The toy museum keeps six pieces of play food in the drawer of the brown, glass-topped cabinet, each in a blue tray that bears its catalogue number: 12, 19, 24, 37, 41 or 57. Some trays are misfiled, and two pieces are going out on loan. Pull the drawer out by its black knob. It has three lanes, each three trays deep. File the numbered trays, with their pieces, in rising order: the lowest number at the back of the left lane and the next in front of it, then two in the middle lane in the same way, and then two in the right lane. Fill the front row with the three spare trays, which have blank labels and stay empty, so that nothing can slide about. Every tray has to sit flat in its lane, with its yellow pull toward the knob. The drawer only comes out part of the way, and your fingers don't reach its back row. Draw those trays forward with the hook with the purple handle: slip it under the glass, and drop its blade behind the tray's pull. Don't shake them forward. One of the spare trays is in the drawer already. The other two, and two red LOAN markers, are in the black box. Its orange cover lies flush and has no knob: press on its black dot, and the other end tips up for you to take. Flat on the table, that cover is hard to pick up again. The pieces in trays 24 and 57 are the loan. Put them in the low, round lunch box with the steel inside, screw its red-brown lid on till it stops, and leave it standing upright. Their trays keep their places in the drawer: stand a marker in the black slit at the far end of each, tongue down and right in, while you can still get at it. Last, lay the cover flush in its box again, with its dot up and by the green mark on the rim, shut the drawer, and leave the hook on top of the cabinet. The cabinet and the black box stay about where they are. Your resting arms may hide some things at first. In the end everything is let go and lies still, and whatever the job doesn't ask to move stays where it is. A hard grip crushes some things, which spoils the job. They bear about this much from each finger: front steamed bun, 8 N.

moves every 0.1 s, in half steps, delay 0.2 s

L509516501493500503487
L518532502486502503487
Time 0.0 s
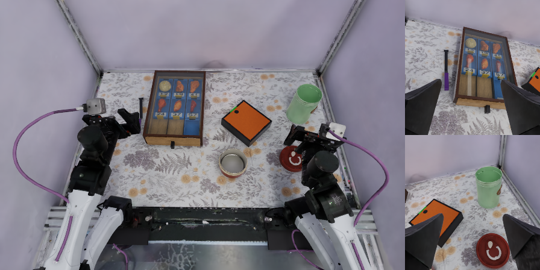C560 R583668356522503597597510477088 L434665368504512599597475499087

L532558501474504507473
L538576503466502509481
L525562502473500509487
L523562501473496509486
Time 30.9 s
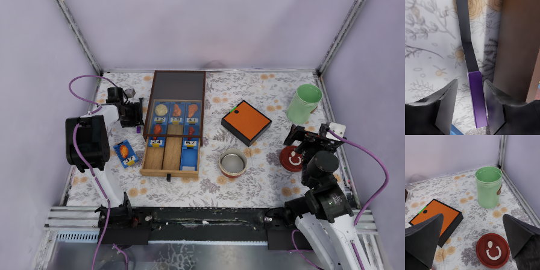C560 R583668356522503597597510477088 L424735402517585550598480501039

L502502497
L502502497
L500502496
hold
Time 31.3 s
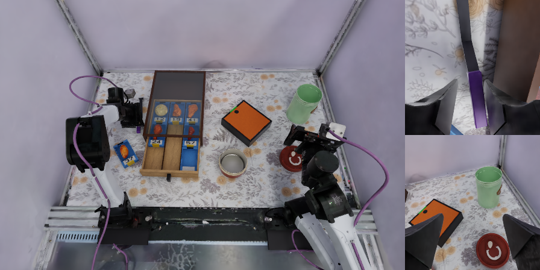C560 R583668356522503597597510477088 L425735402516585549598480502039

hold
hold
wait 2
L500500500500502500461
L500500500500502500461
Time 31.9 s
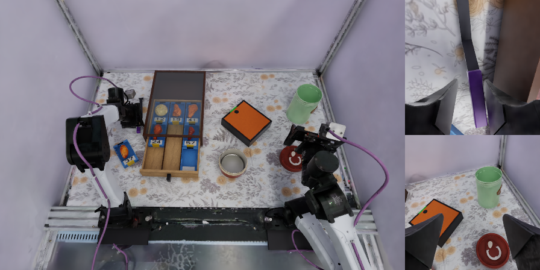C560 R583668356522503597597510477088 L425736401516586549598480502039

L500500500500502500475
L501498503500500500484
L502498501500500500484
L501498503500500500484
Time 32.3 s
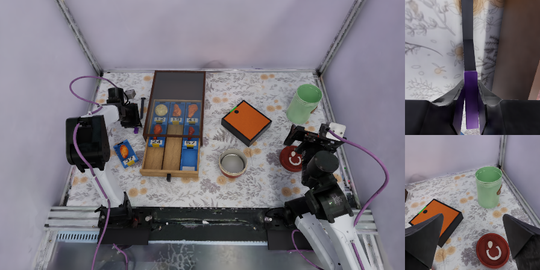C560 R583668356522503597597510477088 L425736401516586548598480502017

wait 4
L501482503
L501464503
L503428499
L503396499
L517370477505502503490
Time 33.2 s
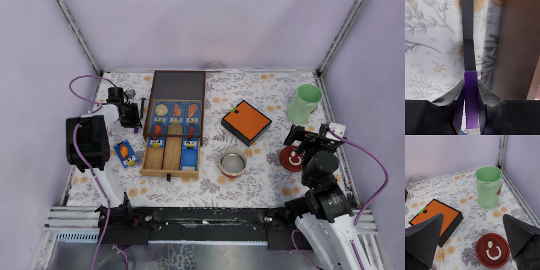C560 R583668356522503597597510477088 L425735400517587546598480503016

L529352457510502506490
L546356430509502508490
L552370414506502509490
L546406408501498510490
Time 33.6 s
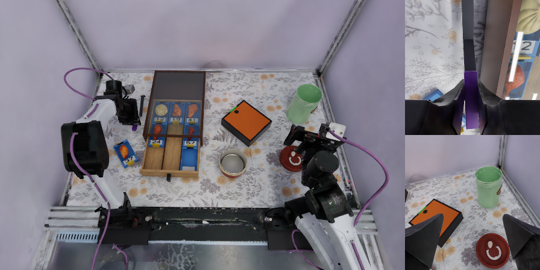C560 R583668356522503597597510477088 L428722396517588544598481501016

L537440407496496510490
L532462409495494511490
L530480408494494510490
L532484409496494510490
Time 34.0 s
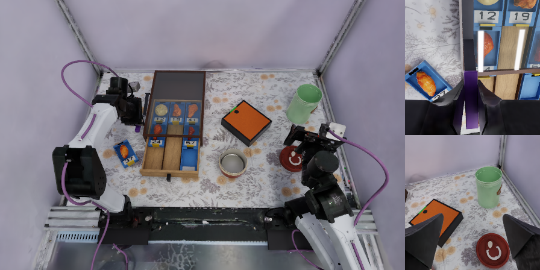C560 R583668356522503597597510477088 L437707384515588545599484497016

L531486413499494509490
L530490415501492510490
L531492418501492510490
L530494419501492510490
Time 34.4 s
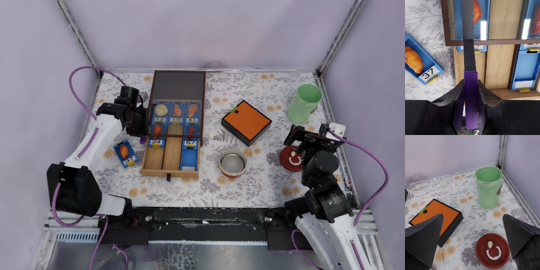C560 R583668356522503597597510477088 L444705369513591540599488496016

L530494419501490510490
L527496420501490510490
L527498420503488511490
L524498421503488511490
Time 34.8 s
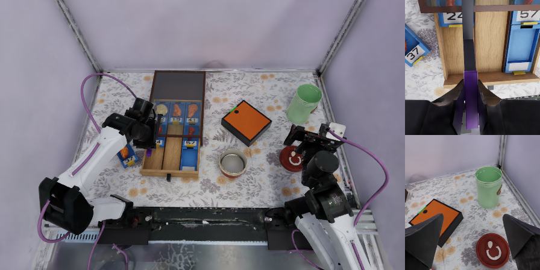C560 R583668356522503597597510477088 L452704356510592538599492493016

L523498422503486511490
L520498427503484511490
L505500451504484509490
L503506462502484508490
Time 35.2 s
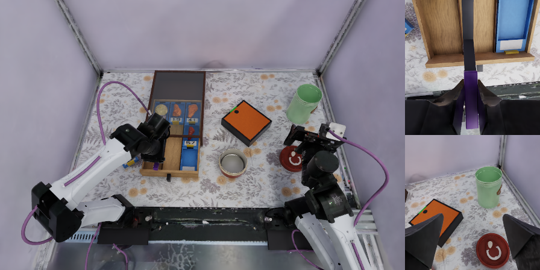C560 R583668356522503597597510477088 L460704343507593536599496491016

L502510471503484507490
L504514472503486507490
L505516473500490507490
L500516481502488508490
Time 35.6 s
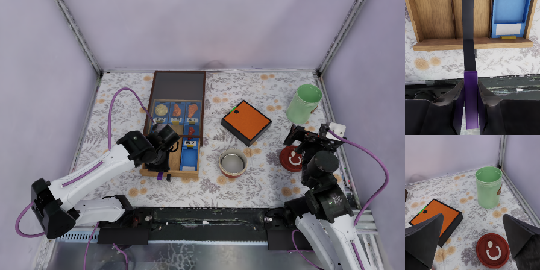C560 R583668356522503597597510477088 L463704335504594534600498493016

L493518496502490508490
L491520506503492507490
L487522513501492506490
L489524517502494504490
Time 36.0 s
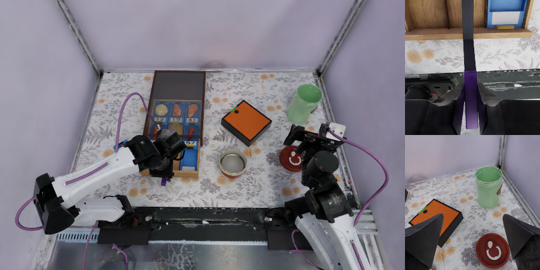C560 R583668356522503597597510477088 L466706330502595531600500494016

L493522519502494501490
L497520519
L499514516
L501508513
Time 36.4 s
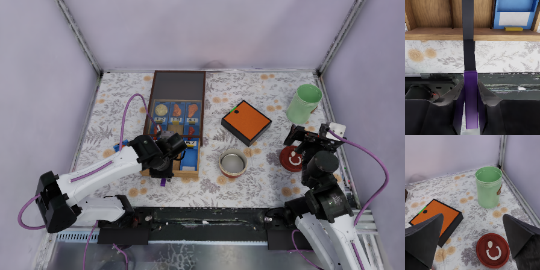C560 R583668356522503597597510477088 L464709331499596529600503496016

L500506512
L500504512
L498504511
L498504511
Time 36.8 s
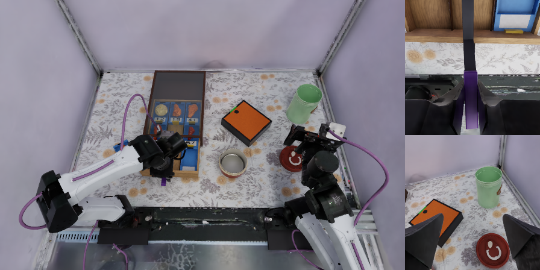C560 R583668356522503597597510477088 L464710331499596529600502497016

L499504509
L500500507
L500498504
L498496503
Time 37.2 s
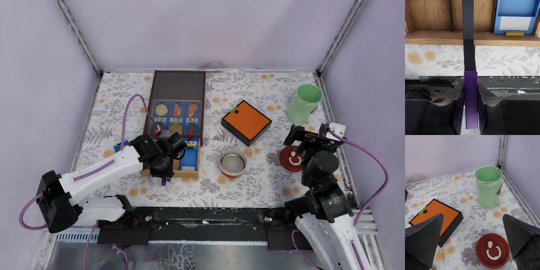C560 R583668356522503597597510477088 L464711332499596529600502497016

L496496502
L496496502
hold
hold
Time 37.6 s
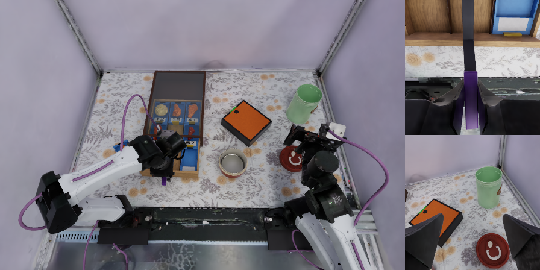C560 R583668356522503597597510477088 L465711332500595530600501497016

hold
L498512503499500497490
L498526506500500493490
L500536514502500489490
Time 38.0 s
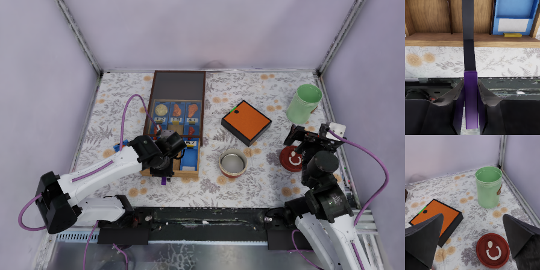C560 R583668356522503597597510477088 L464711333500595530600501497016

L507540519503500488490
L517528537509502486490
L524520548513504487490
L525514558518506490490
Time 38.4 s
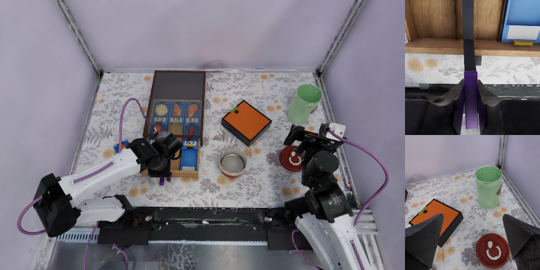C560 R583668356522503597597510477088 L461716334500595532600501499016

L523514562520506491490
L518516566522506495490
L513512570523504498490
L515508571523504498490
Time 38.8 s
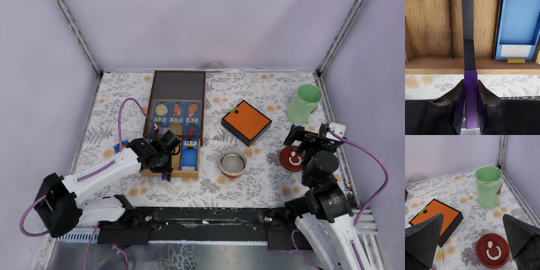C560 R583668356522503597597510477088 L463719342504592539600496498016

L515504571523502498490
L514502568520502498490
L514498568518502497490
L516496569518502497490
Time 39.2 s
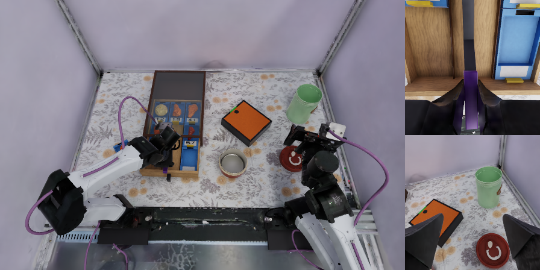C560 R583668356522503597597510477088 L463721350504589546600497497016

L517492570519502496490
L519490567518504495490
L521486568518504495490
L522484554516504493490
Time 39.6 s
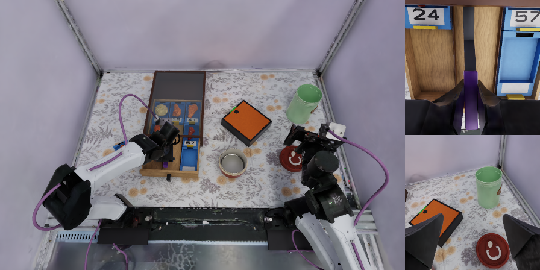C560 R583668356522503597597510477088 L463722357503587550600498498016

L523482543513504494490
L525478532511504493490
L524478529511502493490
L524482529500502493490
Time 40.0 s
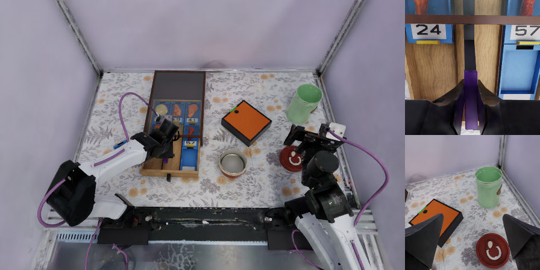C560 R583668356522503597597510477088 L462723360503585552600499497016

L523484531490500494490
L522488528481500493490
L518494513471502494490
L514500497474504496490
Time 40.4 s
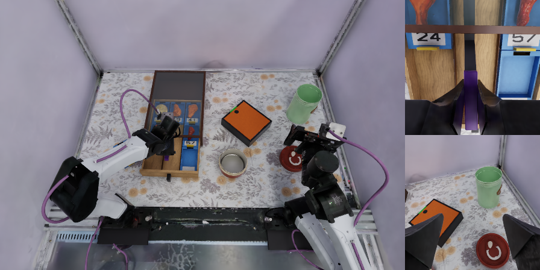C560 R583668356522503597597510477088 L463722364503586551600498498016

L511504486479506496490
L509500463481506497490
L508492453479506496490
L508484442477504495490
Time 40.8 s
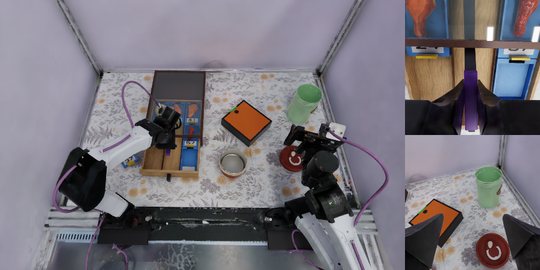C560 R583668356522503597597510477088 L464722367503589545600497499016

L511474434475502494490
L510468424473502495490
L512468418471502494490
L509468414470500495490
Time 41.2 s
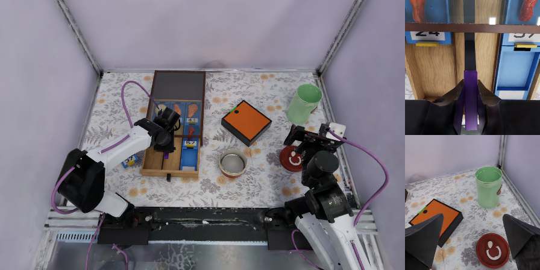C560 R583668356522503597597510477088 L463721362502592538600498498016

L509470411468498494490
L508472408468498494490
L507474410470498495490
L506480426474498496490
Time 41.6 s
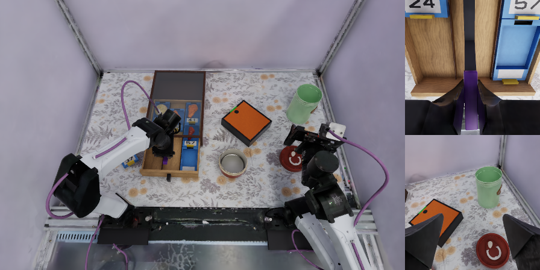C560 R583668356522503597597510477088 L463717353503595530600498497016

L506482430477498495490
L506484435479498496490
L506484435479498496490
L505486439479498496490
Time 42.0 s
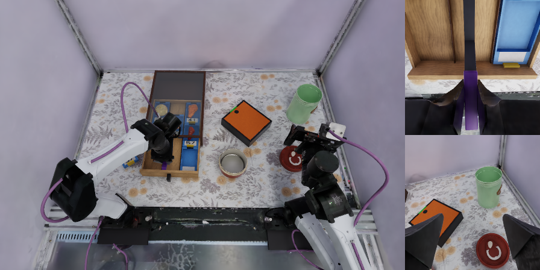C560 R583668356522503597597510477088 L463715346503597524600498497016

L504488446481498497490
L504490448481498497490
L503490447481498497490
L504490446481498497490
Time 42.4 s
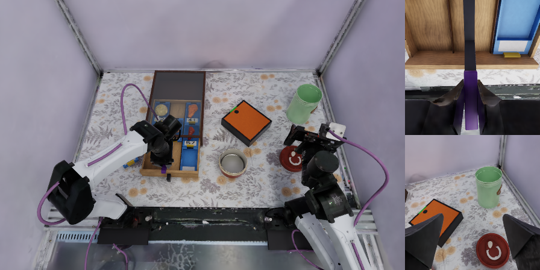C560 R583668356522503597597510477088 L464714342503598521600498498016

L504488446481498497490
L502490452483498497490
L501492458483498497490
L502494463485498498490
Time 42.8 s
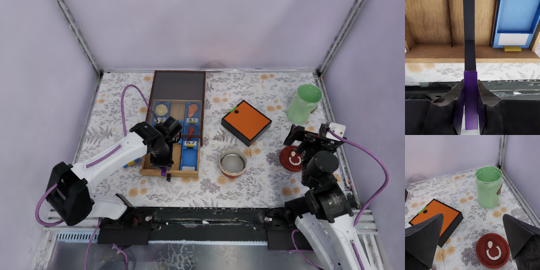C560 R583668356522503597597510477088 L464713340503598519600498498016

L502496466485498498490
L502496466485498498490
L501496468485498498490
L502496471488500497490
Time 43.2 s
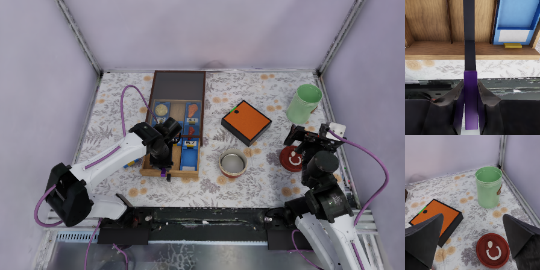C560 R583668356522503597597510477088 L464713339503598518600497498016

L502496475489500498490
L501498479491500499490
L500500488493500500490
L500500493
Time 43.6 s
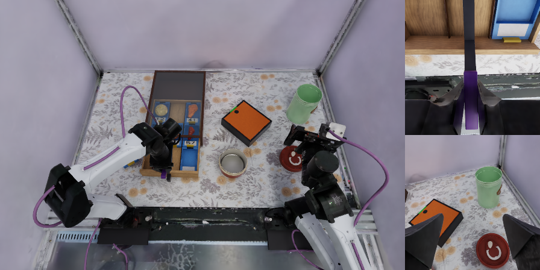C560 R583668356522503597597510477088 L464712336505599515600496499016

hold
hold
hold
L500502504
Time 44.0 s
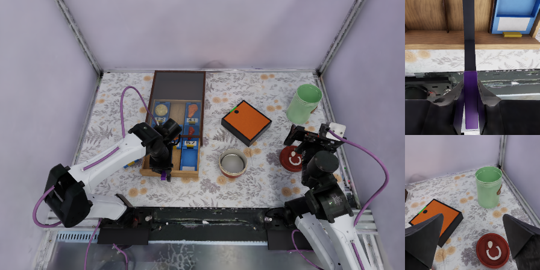C560 R583668356522503597597510477088 L464712335505599512600495499016

L500502504
L501502503
L501502503
L500504504
L501504503
L501502503
L501502503
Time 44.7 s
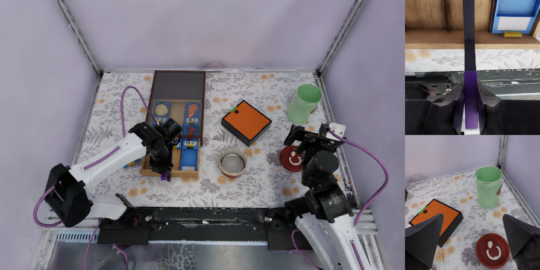C560 R583668356522503597597510477088 L464712335505599512600495499016

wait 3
L500486504514500500490
L498470503526500500490
L497450493540500500490
L493434489553498498490
L480446525548494499490
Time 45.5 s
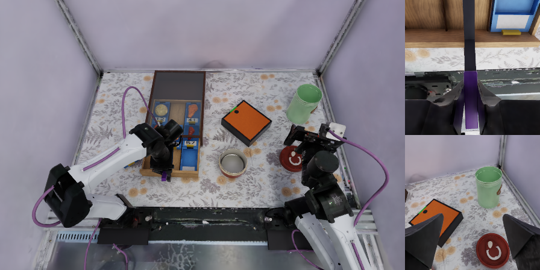C560 R583668356522503597597510477088 L465711333505599514600495497016

L467466567538490503490
L467488579525486506490
L474494594522494507490
L485490602522502502490
